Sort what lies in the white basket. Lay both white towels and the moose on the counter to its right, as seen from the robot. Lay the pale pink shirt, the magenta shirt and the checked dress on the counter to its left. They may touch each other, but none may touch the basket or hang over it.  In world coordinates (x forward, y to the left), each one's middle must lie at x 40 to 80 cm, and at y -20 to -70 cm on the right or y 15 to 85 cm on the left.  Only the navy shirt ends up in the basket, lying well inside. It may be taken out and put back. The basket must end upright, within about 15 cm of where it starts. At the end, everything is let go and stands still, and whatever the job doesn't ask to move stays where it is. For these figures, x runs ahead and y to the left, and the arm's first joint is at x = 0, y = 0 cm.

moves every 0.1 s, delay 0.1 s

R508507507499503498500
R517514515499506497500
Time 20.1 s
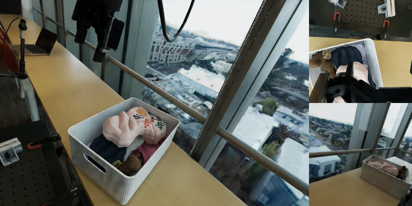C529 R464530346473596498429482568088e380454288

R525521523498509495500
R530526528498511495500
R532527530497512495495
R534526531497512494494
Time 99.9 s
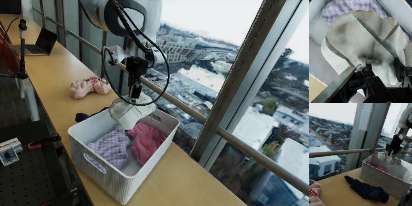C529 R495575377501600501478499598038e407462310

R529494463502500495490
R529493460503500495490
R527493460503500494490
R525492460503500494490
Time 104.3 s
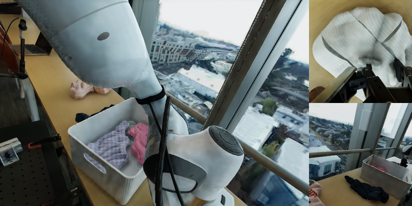C529 R541629304500600502474497597038e446494303

R504506498497502500514
R504503498497502499509
R505501498497502499509
R504499498497502499500
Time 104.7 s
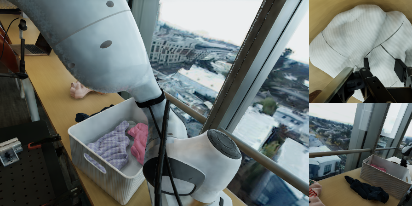C529 R541631303499600502474498597045e447495303

R504499498497502500500
R503499498497502500500
R503499498
hold
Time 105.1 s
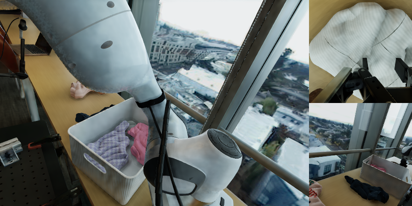C529 R542631303500600502475499597047e447496303

hold
hold
hold
R498500499
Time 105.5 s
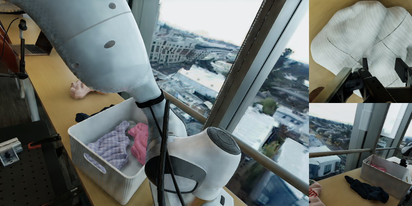C529 R543631303500600499476501597047e447496304

R498499500
hold
hold
hold
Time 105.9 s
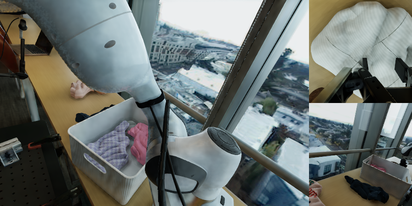C529 R542631303500600499476501597047e447496304

R499477501
R498455501501499499500
R493434508503500494506
R486419516506500490506
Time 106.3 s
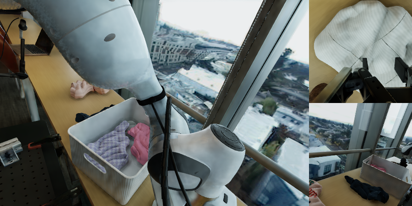C529 R544626303501600499476501597048e445494304

R473416524508500486511
R469439519507500489506
R462443523509500487505
R460452526509501487500
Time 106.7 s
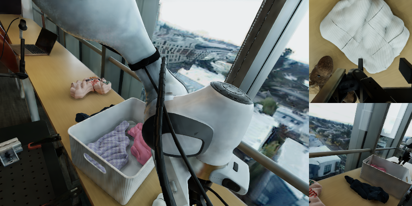C529 R544605308512599503475500597059e435480303

R459453530509500487505
R455458534507500490507
R454463535505500494506
R454472536503500498500
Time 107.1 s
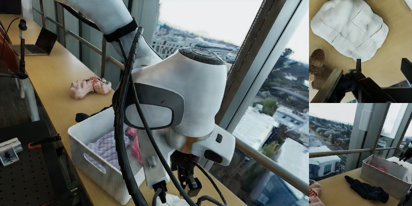C529 R537593316521597509476496597066e423470302

R455479535501500501500
R455487534499500504500
R455493533498500507500
R456497532497500509500
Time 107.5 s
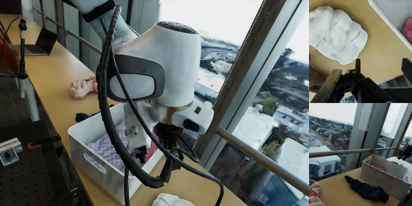C529 R527588328520598510476495597067e415465303

R457499531496500510500
R459500531496500510500
R461500532496500510500
R463499533497500509500
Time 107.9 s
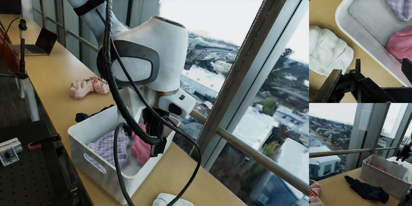C529 R515589338509599505476497597067e413464305

R464499534497500508500
R465500536498499507500
R465502536498499506500
R468503534499499505500
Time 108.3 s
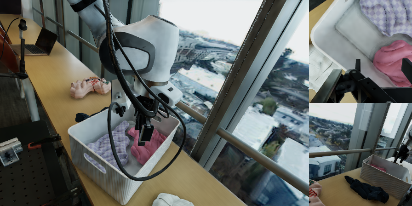C529 R505590348500600502476498597067e411464308

R471503530499499503500
R476503525
R483503516
R484503513
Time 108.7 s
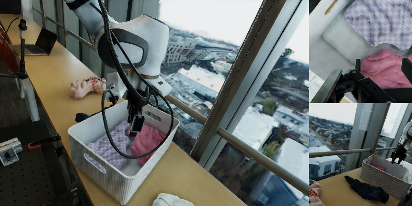C529 R498591357497600500476499597067e410464310

R485504510500499501500
R484505510
R484505510
R485504510
